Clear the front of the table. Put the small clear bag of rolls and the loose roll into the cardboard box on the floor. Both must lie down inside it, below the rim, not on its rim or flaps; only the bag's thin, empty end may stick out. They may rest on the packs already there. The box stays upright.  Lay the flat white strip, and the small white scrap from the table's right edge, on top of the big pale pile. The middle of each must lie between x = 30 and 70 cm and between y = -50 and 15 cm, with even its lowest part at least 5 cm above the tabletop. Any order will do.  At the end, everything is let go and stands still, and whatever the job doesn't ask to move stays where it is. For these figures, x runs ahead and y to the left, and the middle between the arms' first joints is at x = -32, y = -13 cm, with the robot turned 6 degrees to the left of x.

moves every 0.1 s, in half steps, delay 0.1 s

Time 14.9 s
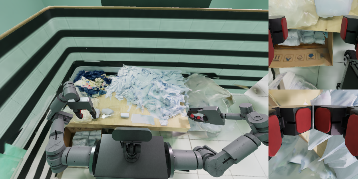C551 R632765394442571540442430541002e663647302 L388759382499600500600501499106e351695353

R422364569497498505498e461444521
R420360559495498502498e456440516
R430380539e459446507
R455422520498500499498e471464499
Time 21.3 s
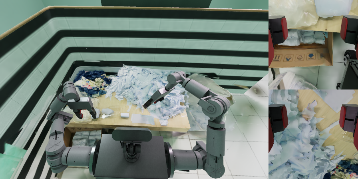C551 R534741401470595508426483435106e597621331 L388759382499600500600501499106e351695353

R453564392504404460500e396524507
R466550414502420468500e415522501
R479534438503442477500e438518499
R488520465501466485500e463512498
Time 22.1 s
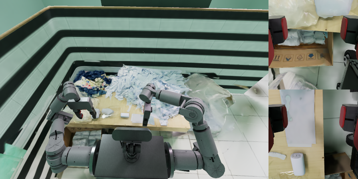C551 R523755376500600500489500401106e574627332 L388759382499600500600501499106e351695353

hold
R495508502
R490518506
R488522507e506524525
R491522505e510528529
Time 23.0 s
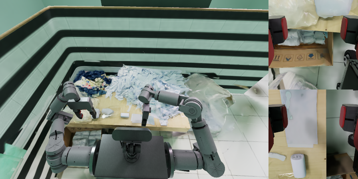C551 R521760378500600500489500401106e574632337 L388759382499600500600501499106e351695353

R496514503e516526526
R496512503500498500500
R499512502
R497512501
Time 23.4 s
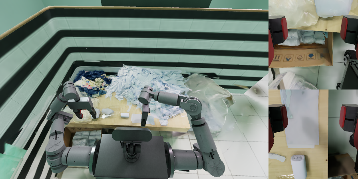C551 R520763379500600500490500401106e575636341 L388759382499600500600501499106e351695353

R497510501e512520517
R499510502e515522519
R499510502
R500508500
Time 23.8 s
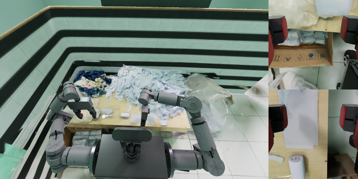C551 R519766379500600500490500400106e577639343 L388759382499600500600501499106e351695353

R498506499
R499506502e511518514
R499506502e514520516
R499506502
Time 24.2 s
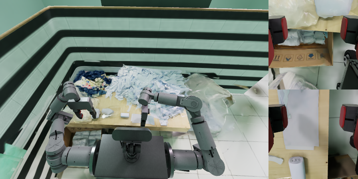C551 R519767379500600500490500400106e577641345 L388759382499600500600501499106e351695353

R502506501
R500504500
R500504500e510514512
R500504500e512518512
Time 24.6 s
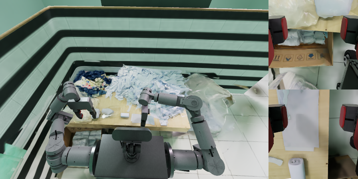C551 R519768379500600500490500400106e578642346 L388759382499600500600501499106e351695353

R500506500
R500504500
R500504500
R500506500
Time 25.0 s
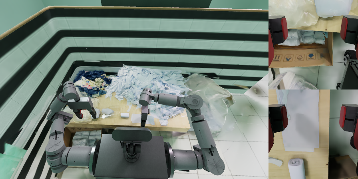C551 R519769379500600500490500400106e579645347 L388759382499600500600501499106e351695353

R500506500e508518511
Re510520512
hold
hold
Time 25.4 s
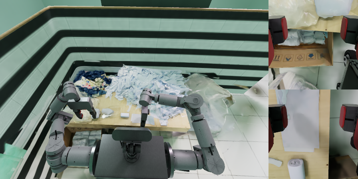C551 R519770379500600500490500400106e580647349 L388759382499600500600501499106e351695353

hold
hold
R498508499499498502488
R499514497499498502488
R502516496
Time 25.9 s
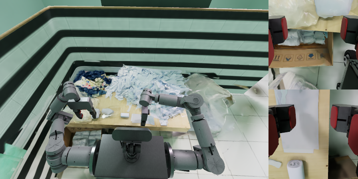C551 R520771379500600500491500400087e581648349 L388759382499600500600501499106e351695353

R499518497500500500485
R498518499500500500483e504522511
R501518498500498500505e505524512
R501518498500498500483
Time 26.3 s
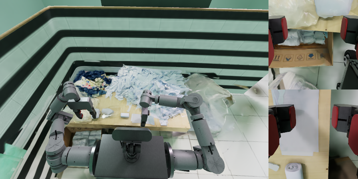C551 R519774378499600500491500400066e581650351 L388759382499600500600501499106e351695353

R500518500500500500506
R500514500500500500489
R500512500500500500485
R500510500500500500514e503520508
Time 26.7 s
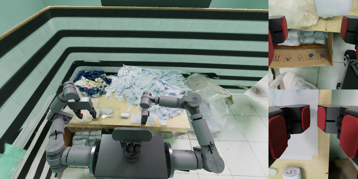C551 R520777378500600500492500400038e582653352 L388759382499600500600501499106e351695353

R500508500500500500483e505522509
R500508500500500500506
R502508501500500500486
R500508500500500500489
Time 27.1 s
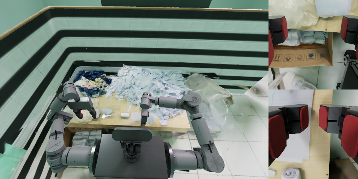C551 R519779378500600500492500400020e582656353 L388759382499600500600501499106e351695353

R499508502
R499508502500500500496
R500508500500500500492e504518506
R500504500e504518506
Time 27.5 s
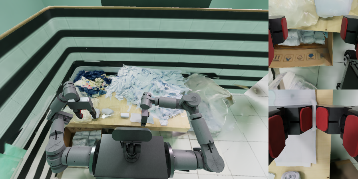C551 R520781378500600500491500400003e583657353 L388759382499600500600501499106e351695353

hold
R502498501
R500496500
R500488500
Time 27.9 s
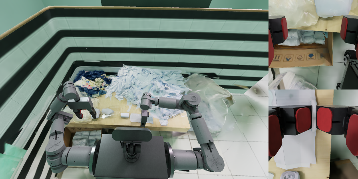C551 R519781378499600499492499400002e583659354 L388759382499600500600501499106e351695353

R500480500
R500478500
R500478500e504504502
R500478500e504504502
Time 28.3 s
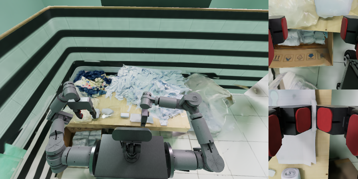C551 R519778378500600499492499400002e583658353 L388759382499600500600501499106e351695353

R501478503
R500478500
R500478500
R500486500
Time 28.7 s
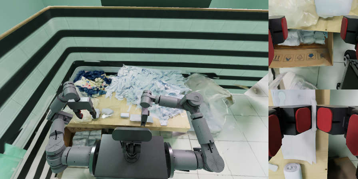C551 R519774378500600499491499400002e583657353 L388759382499600500600501499106e351695353

R500496500
hold
hold
hold
R497478501504494500498e500486496
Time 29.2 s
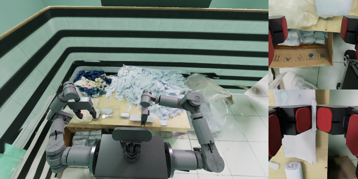C551 R519772378500600500491499400002e583655353 L388759382499600500600501499106e351695353

R496422505514478498498e505448480
R495362506529460496498e510408462
R503328504538448490498e515386443
R512326499543446485498e515386429
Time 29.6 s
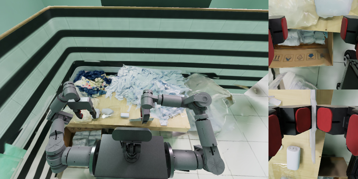C551 R519753379501599514512514402002e585644348 L388759382499600500600501499106e351695353

R515352496539454484498e514406431
R514404498528472489498e510440452
R507460499512490495498e506476478
R503492499
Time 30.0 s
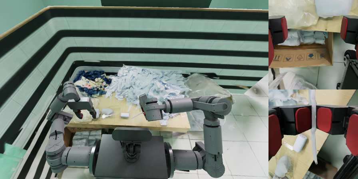C551 R521728378502593536539533414002e587627336 L388759382499600500600501499106e351695353

hold
hold
hold
hold
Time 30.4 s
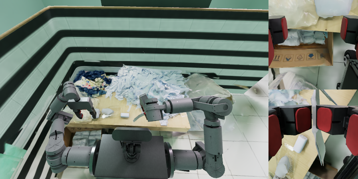C551 R521727378503593537539533414002e587627336 L388759382499600500600501499106e351695353

hold
hold
hold
hold
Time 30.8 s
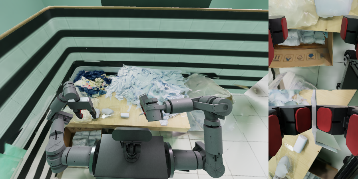C551 R521727378503593537539533414002e587627336 L388759382499600500600501499106e351695353

hold
hold
R493496514503500504498e507502504
R480486555505506512498e512510512
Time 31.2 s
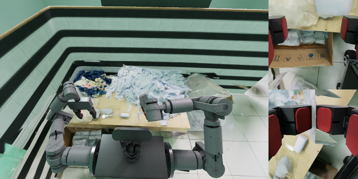C551 R521727378503593537539533414002e587627336 L388759382499600500600501499106e351695353

R468470611512514521498e516522521
R469456663518520527498e521532530
R492448703523524529498e524540534
R529444731528530525498e527546536
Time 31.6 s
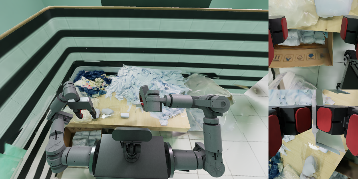C551 R516720404493588546524547415002e590632341 L388759382499600500600501499106e351695353

R572446743531534519498e524550536
R612454731531534513498e526552533
R638462704529532505498e526550528
R642472665523528498498e520544523
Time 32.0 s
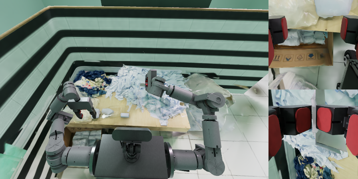C551 R532709452496575566498566425002e596641347 L388759382499600500600501499106e351695353

R621482617518520495498e514534516
R577490567511512496498e513520511
R530498526505506498498e505508504
R503500504
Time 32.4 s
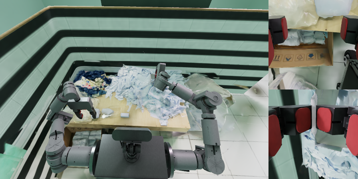C551 R555706474507567574489574433002e599648351 L388759382499600500600501499106e351695353

hold
hold
hold
hold
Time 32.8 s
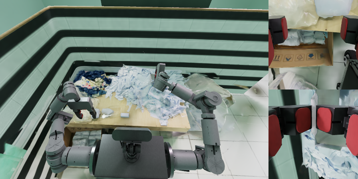C551 R554706474507567574490574434002e599648351 L388759382499600500600501499106e351695353

hold
hold
hold
R500512500497500501498
R501522498
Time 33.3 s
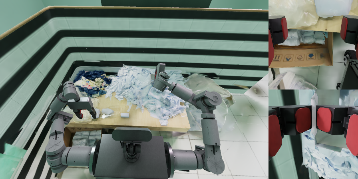C551 R554706474507567574489574434002e599648351 L388759382499600500600501499106e351695353

R499528497496500498498
R499528497496500498498
R499524488496500500498
R498520481
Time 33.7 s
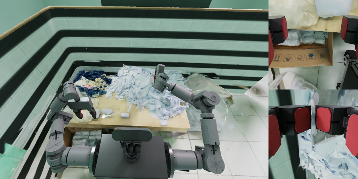C551 R554710473507568573490573432002e598649351 L388759382499600500600501499106e351695353

R497520479496500500498
R497520479494500499498
R497520479
R497520479496500498498
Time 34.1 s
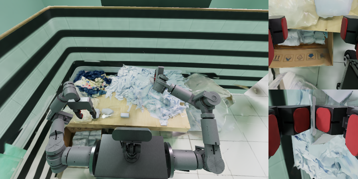C551 R553714469507571570490571430002e599650352 L388759382499600500600501499106e351695353

R497518479
R497518479496502500498
R499518479
R499518479496500500498
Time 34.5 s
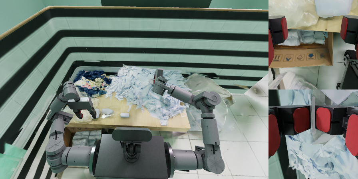C551 R552718465508572569490569428002e600650352 L388759382499600500600501499106e351695353

R497520479
R496518480496500498498
R497508487496500498514
R499500493498500499513
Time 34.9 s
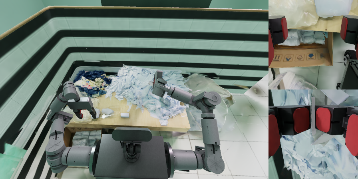C551 R552722461508574567491567427002e600650352 L388759382499600500600501499106e351695353

R501494494500500500532
R499488493500500500516
R498482490500500500526
R498480490500500500524
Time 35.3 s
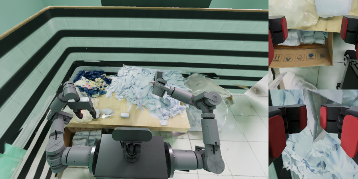C551 R552721459508575566491567426045e600650351 L388759382499600500600501499106e351695353

R498476490500500500524
R499476488500500500526
R498476486500500500526
R498476486500500500518
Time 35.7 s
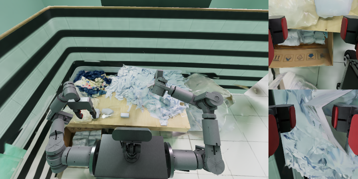C551 R551716457508575566490567426084e600647350 L388759382499600500600501499106e351695353

R499476488500500500517
R499476488500500500510
R499476488500500500505
R497474487
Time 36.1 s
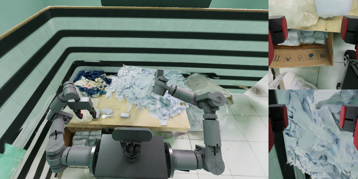C551 R551711454508575566490567426106e600644349 L388759382499600500600501499106e351695353

R497474487
R497476487
R499476488
R500476487
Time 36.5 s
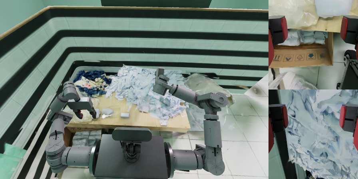C551 R550706452508575566490567426106e599642347 L388759382499600500600501499106e351695353

R500486491
R499496497
hold
hold
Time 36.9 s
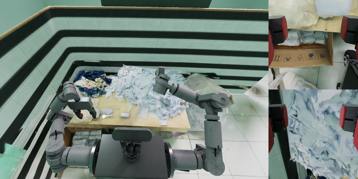C551 R550703450508574566490567426106e599640347 L388759382499600500600501499106e351695353

hold
R491534473487504503500e487506505
R465602407462510510500e461518512
R441644348442512514500e444528515
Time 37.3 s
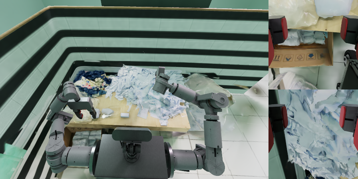C551 R549708446508579560487561422106e597641347 L388759382499600500600501499106e351695353

R443616361450508511500e452524512
R474550431478504505500e478512505
R495510484
hold
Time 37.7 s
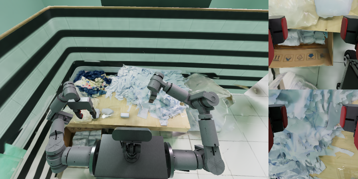C551 R540728424505593537481537409106e590645349 L388759382499600500600501499106e351695353

hold
hold
R488536470486502502500e486514506
R462606392457510510500e463544517
R441646326436516513500e449566522
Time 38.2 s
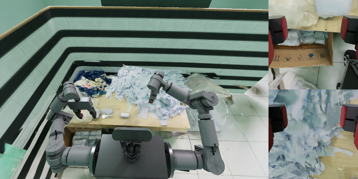C551 R539732420504595529477530407106e588647350 L388759382499600500600501499106e351695353

R445614344444512510500e453558515
R473548424473504505500e475528506
R493510483
hold
